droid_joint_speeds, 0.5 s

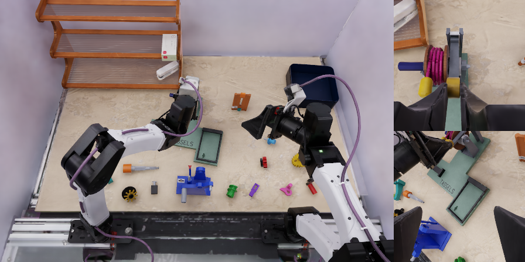R joints 4 54 40 -8 -36 18, 287 -176 229, 70 64 -31, 45 -74 -50, 90. L joints -42 105 60 24 -29 -10, 426 26 130, 92 -19 -33, -20 -98 0, 16. Camera -154 12 966, 48 -1 -88, 0 -100 1

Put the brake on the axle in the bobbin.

[0.00, 0.00, 0.00, 0.00, 0.00, 0.00, 0.00, 0.01, 0.01, 0.02, 0.00, 0.01, 0.00, 1.00]
